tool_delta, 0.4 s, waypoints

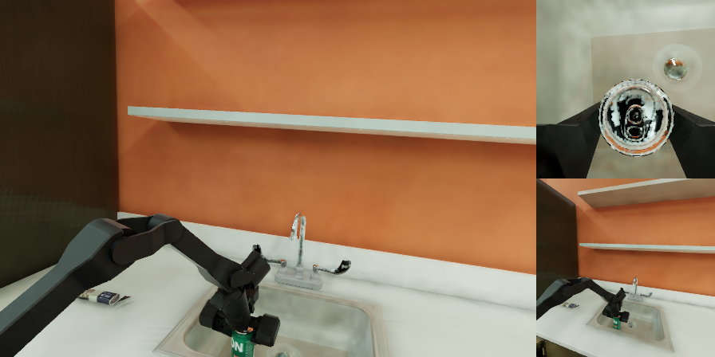R -32 511 663, 14 90 42, 94 1 -33, 53. Camera 471, 1 16 99, 100 -6 0

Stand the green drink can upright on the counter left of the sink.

R523481449500500499493
